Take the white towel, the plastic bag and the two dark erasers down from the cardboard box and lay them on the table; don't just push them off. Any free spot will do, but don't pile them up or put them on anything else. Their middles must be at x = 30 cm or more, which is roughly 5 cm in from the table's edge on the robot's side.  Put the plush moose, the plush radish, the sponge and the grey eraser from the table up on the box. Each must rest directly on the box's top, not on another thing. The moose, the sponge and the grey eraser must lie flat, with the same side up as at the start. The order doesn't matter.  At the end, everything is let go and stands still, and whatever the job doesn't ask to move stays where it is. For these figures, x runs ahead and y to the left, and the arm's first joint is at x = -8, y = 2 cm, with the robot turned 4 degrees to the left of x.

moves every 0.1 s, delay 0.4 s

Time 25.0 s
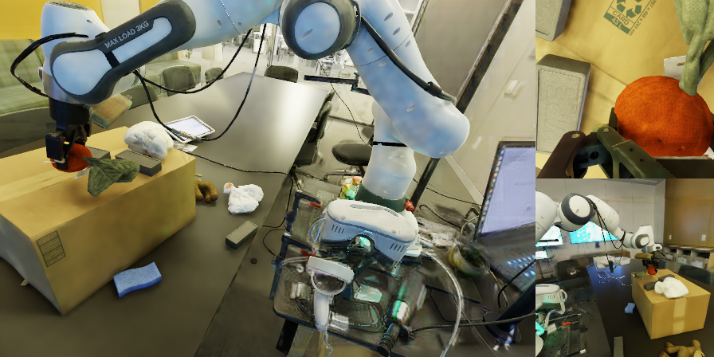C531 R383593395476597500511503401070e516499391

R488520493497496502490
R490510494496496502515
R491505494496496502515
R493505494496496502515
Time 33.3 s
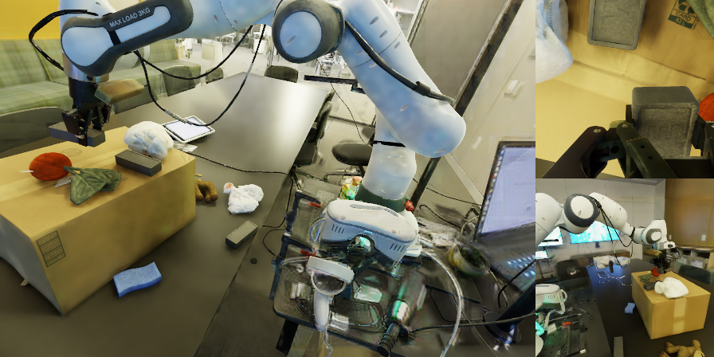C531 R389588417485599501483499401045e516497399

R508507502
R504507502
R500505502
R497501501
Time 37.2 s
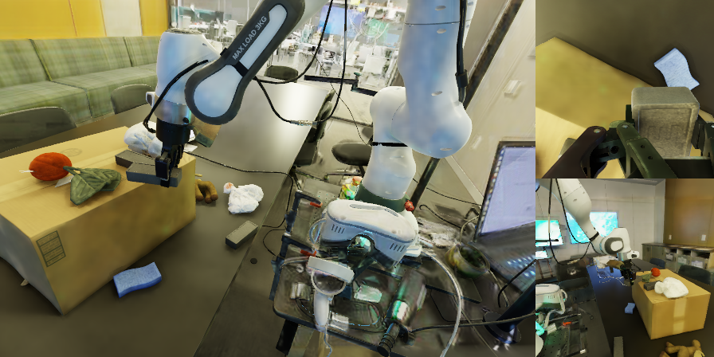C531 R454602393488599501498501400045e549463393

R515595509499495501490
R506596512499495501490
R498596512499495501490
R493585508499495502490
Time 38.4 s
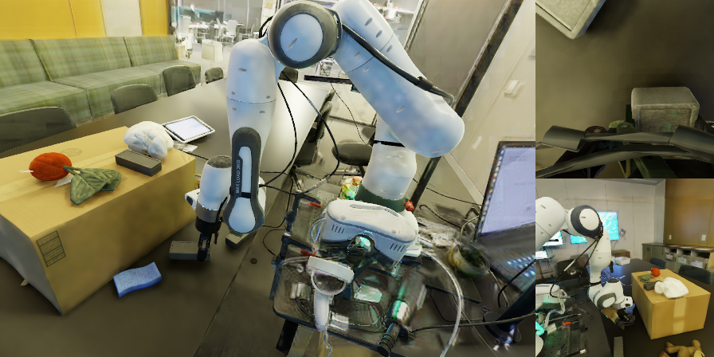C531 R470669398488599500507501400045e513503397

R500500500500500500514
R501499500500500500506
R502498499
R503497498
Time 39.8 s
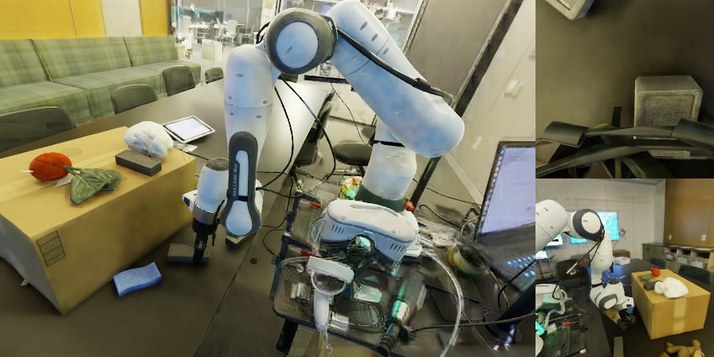C531 R465665398485599500510502400066e514502397

R456483468496474506500
R465492478497480505500
R479499487498488503500
R489503492498493501500
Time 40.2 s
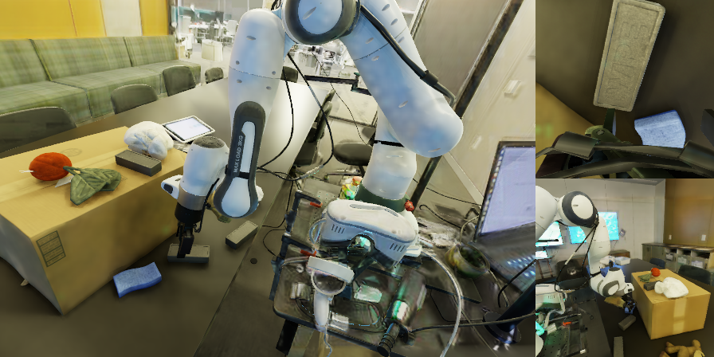C531 R452648383479597491540500408080e519493400

R495504494499496500500
R497502495499497500500
R497500496
R498499496
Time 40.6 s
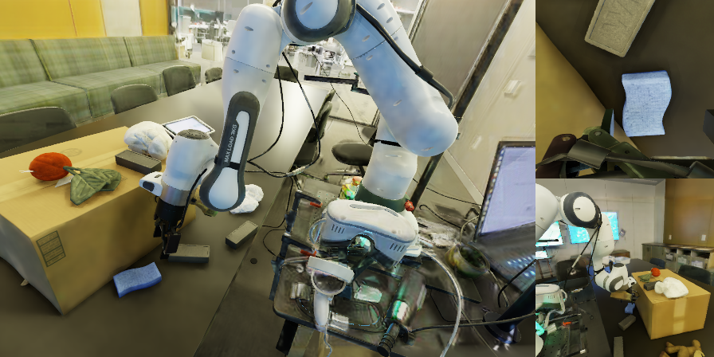C531 R444646379477596486553500415080e518493404

R498499498
hold
hold
hold
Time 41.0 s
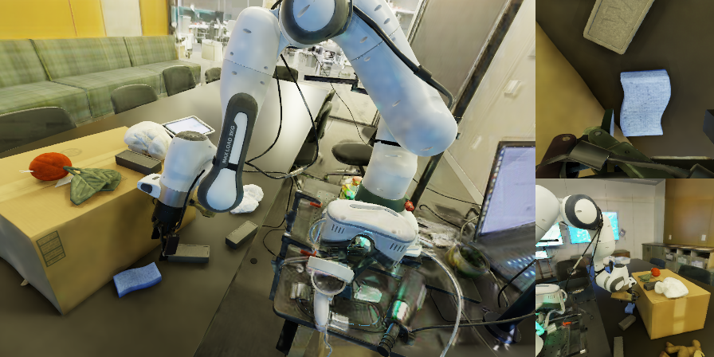C531 R443646378478596485554500416080e518494405

hold
hold
hold
hold
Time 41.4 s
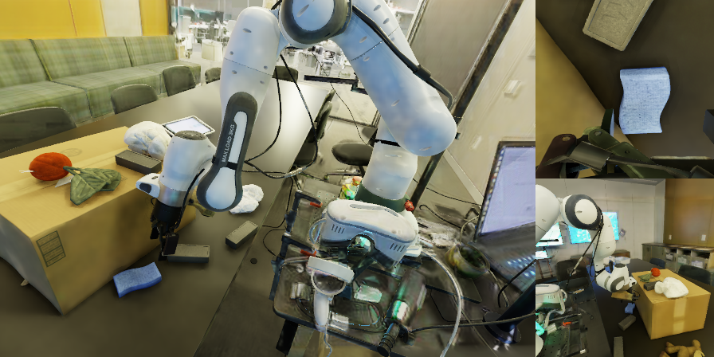C531 R443646378478596485555500416080e518495406

hold
R497510498
R494519496
R487537492
R482553488
R480558488
R480557490
R482546494
R483535497501501503500
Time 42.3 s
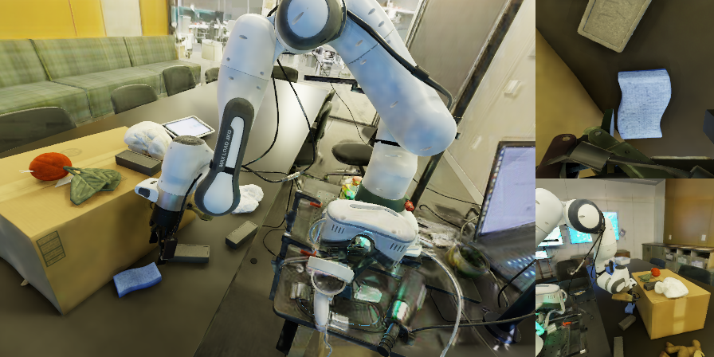C531 R442653376479596484555498416080e515501405

R485524499501501503500
R488516500501500503500
R491509500502500503500
R493505500502500503500
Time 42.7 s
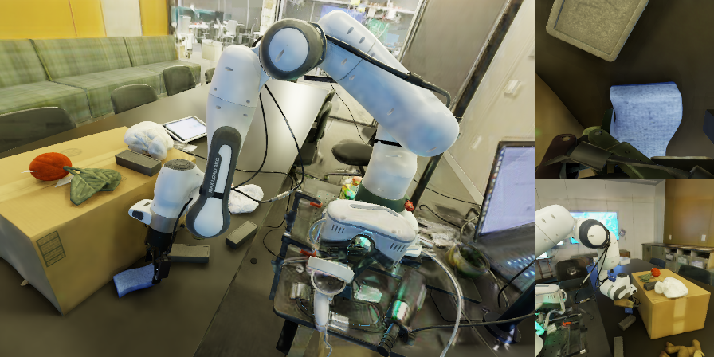C531 R439667373480597483555497417080e510513403

R495502500502500502460
R496501501501500502460
R497501501501501502460
R497501502501501502460
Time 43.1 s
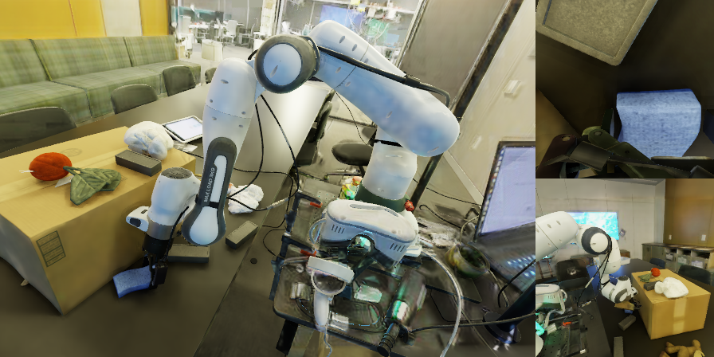C531 R437671373479596483555498417080e509518403

R500503501501501501460
R500502501501501501460
R500502501501501501460
R501502500
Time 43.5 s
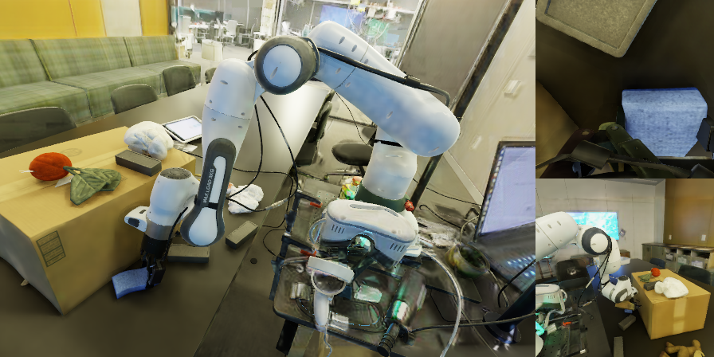C531 R435671373478596484555498417059e509519402

R501502500
R502502500
R502502500
R502502500
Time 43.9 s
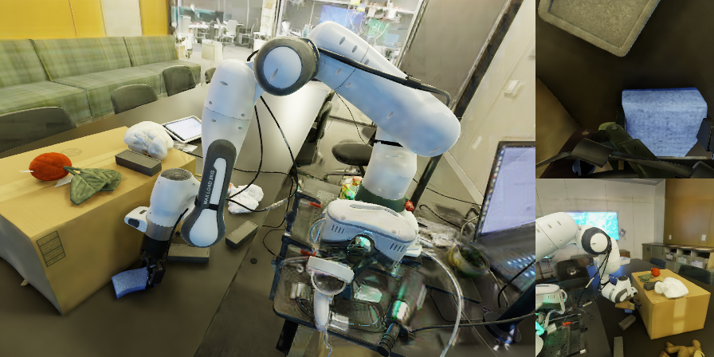C531 R435671373477596485556500417059e509519401

R502502500
R502502500
R502502500
R502490500
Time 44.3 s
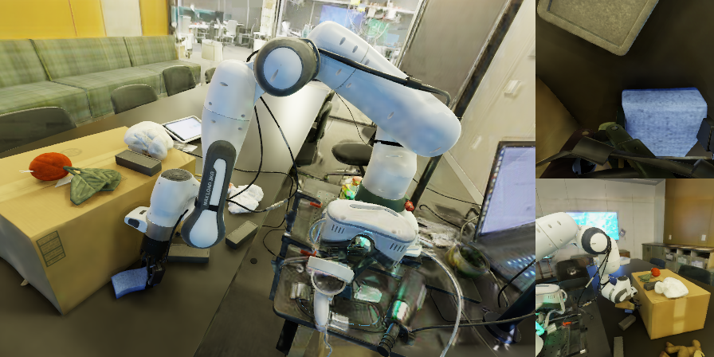C531 R435671373477596485555500417059e509519401

R502479500
R508455499500501499490
R514432497500503499490
R522417495500504499490
R531411494500505499490
R534424495500504498490
R533439497500503498490
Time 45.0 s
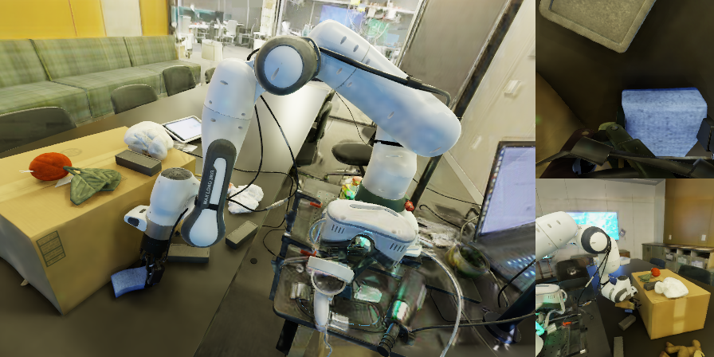C531 R434667373476596485554500416059e510514400

R527459500500502497490
R521474501
R516483501
R513486500
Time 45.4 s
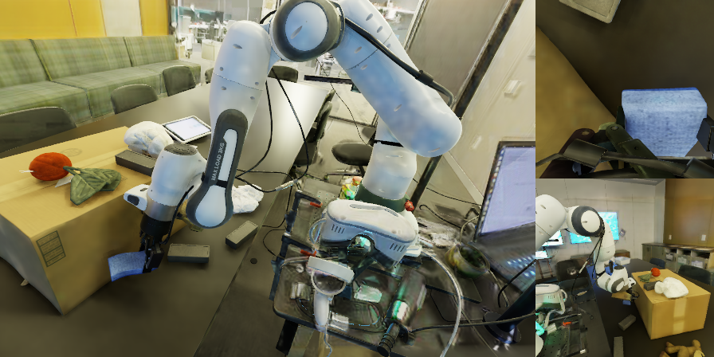C531 R438648371474596486550501413059e515499399

R511487500
R508487500
R506489500
R503492501
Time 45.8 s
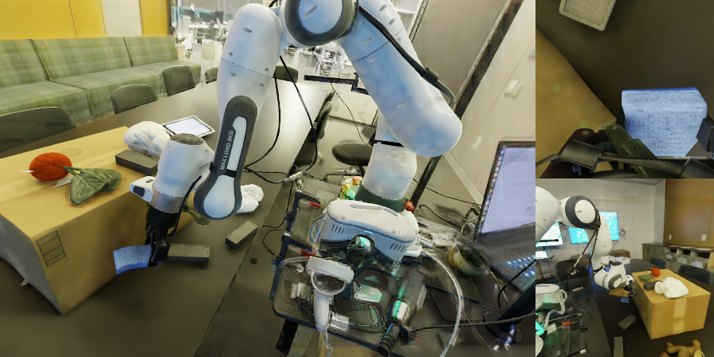C531 R441644371475596486549500413059e518493398

R501497501
hold
R499503499
R499504499
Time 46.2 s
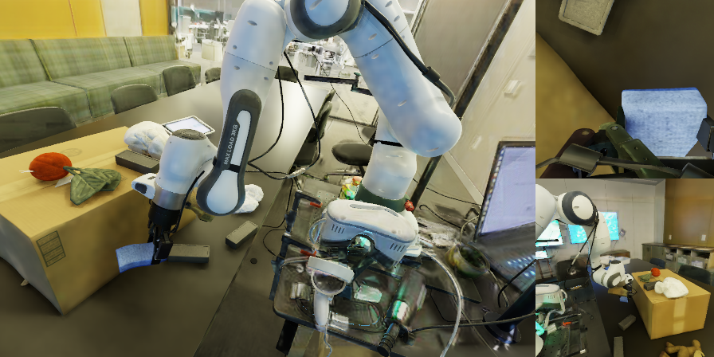C531 R443641371476596486549499413059e520491399

R498503499
R498503499
R497503499
R497503499
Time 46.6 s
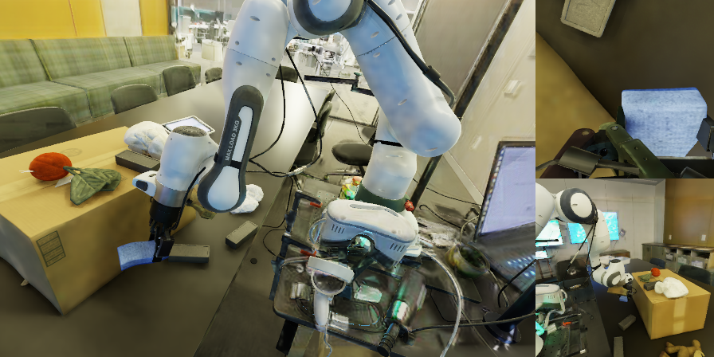C531 R444641371477596486549499413059e521489399

R497503499
R497503499
R499491499500501501490
R501478498500502501490
R504452498500504501490
R509428498501507501490
R513408503501509500490
R516396508501510499490
R511394518501510499490
R505398528502510499490
R491410541502511499490
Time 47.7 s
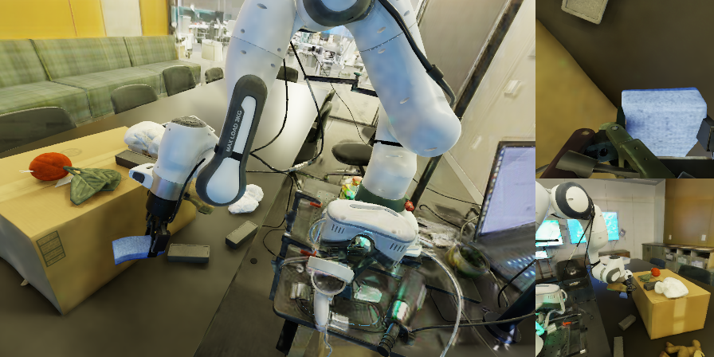C531 R442628370474596486545499411059e527481399

R479422548501511499490
R463439553501511499490
R449452555500509499490
R438467557500509499490
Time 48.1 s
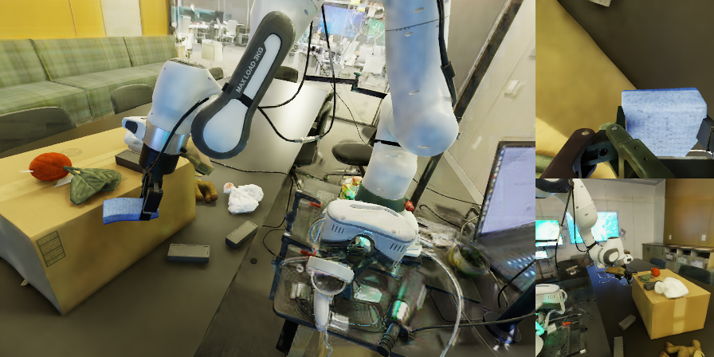C531 R439599375473596489537500407059e543467399

R430479559499509499490
R423491559499508499490
R419499559499508499490
R415510557500508499490
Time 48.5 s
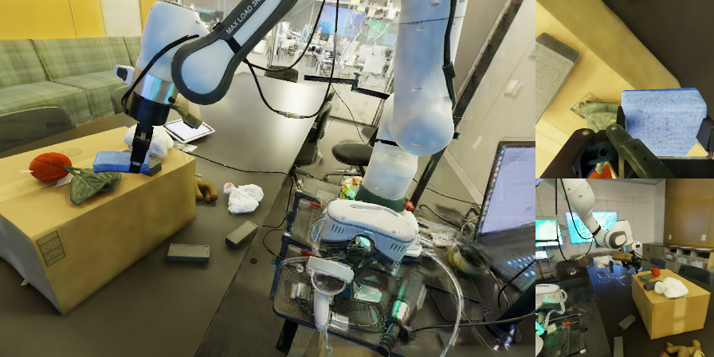C531 R428581391472596493526501403059e548464402

R413518556501508499490
R417537546501508500490
R422554536501508500490
R441564521502507500490
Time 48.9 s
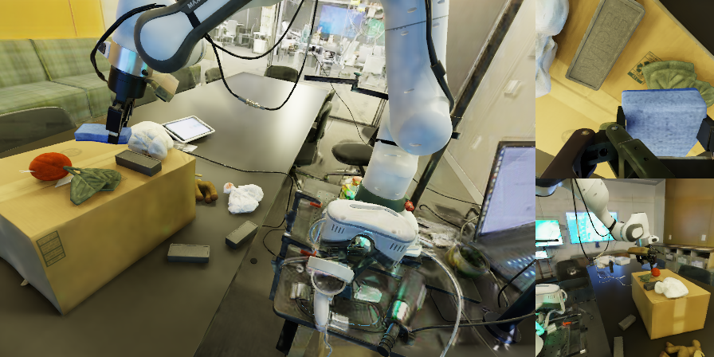C531 R408577408472596495516499401059e537472407

R457566511502506500490
R471553505503504500490
R479538504503502501490
R483521506504502502490
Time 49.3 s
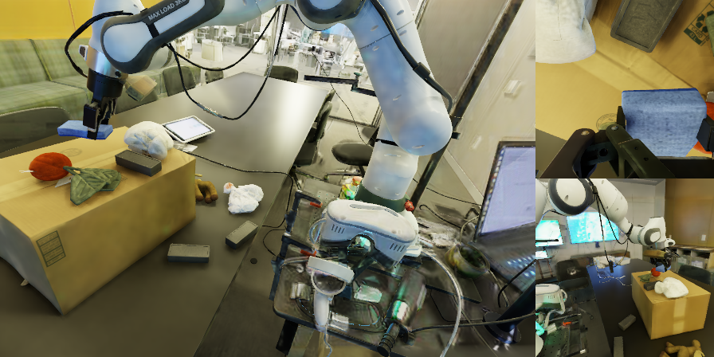C531 R390588420472596495509498400059e523489411

R487512507504502502490
R489505507504502502521
R490502506504501502521
R491501506504501502521
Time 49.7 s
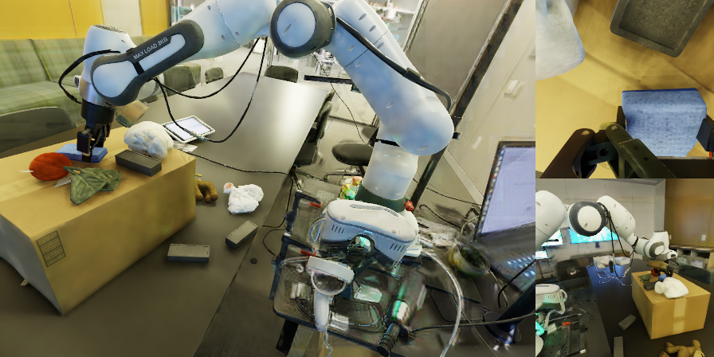C531 R385604419474596495507497400059e515502412

R492501506503501502514
R493502506503501502506
R493502506503501502500
R494502505503501501500
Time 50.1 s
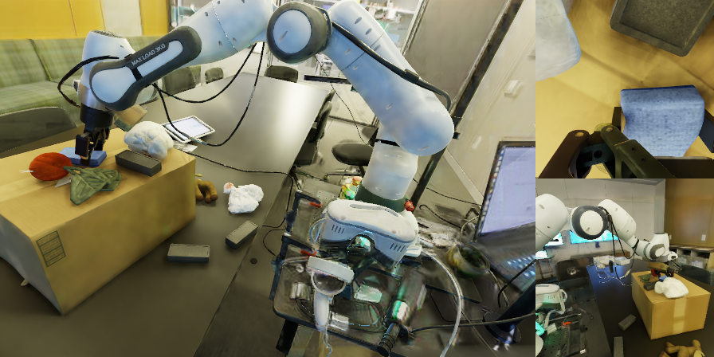C531 R384605419474596495507497400074e514504412

R496502503
R497501501
hold
hold
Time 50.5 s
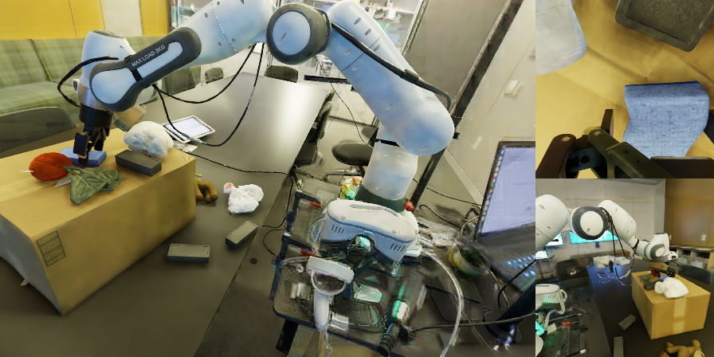C531 R383605421473596497507499400080e514505411

hold
hold
hold
hold
